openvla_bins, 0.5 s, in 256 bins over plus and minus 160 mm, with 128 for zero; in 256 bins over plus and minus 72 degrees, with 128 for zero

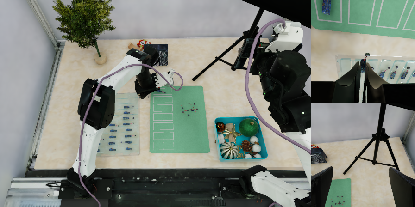R 295 -153 689, 8 -81 58, 100 8 -2, 86. L -53 -36 1055, 22 49 84, 14 84 -53, 9. Camera 959, -2 -49 -87

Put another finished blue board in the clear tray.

128 128 128 128 128 128 255 87 132 130 128 129 130 10
